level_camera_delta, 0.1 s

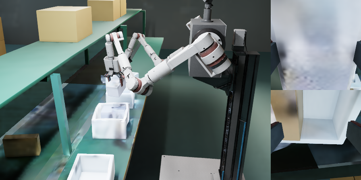R -114 698 2406, -35 93 11, -33 -1 -94, 77. L -119 596 1724, 11 95 28, -94 0 35, 67. Base. Camera 872, 0 34 94, 100 0 0

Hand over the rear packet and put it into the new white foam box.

R448474414496480501501 L500500500500500500459 B500500498
